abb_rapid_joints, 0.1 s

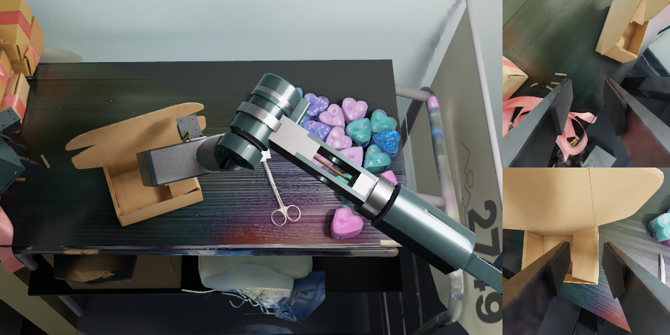R joints -47 102 35 -73 18 79 43, 482 94 81, 39 29 -87, 32 -93 -17, 33. L joints -108 -71 114 -115 -43 104 10, 465 310 113, 11 -36 -92, -77 -62 15, 33. Camera 62 3 947, 42 0 -91, -1 -100 0
T_ROB_R: MoveAbsJ [-47.1,101.8,34.9,-72.6,18.2,78.8,42.8], vmax, fine, tool0;
T_ROB_R: g_MoveTo 33.4;
T_ROB_L: MoveAbsJ [-108.2,-71.3,113.9,-115.0,-42.6,103.5,9.6], vmax, fine, tool0;
T_ROB_L: g_MoveTo 33.0;

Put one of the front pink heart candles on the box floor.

T_ROB_R: MoveAbsJ [-43.6,104.9,30.7,-68.2,15.8,81.5,44.2], vmax, fine, tool0;
T_ROB_R: g_MoveTo 43.4;
T_ROB_L: MoveAbsJ [-109.4,-67.9,112.6,-112.7,-49.2,99.0,29.1], vmax, fine, tool0;
T_ROB_L: g_MoveTo 33.8;
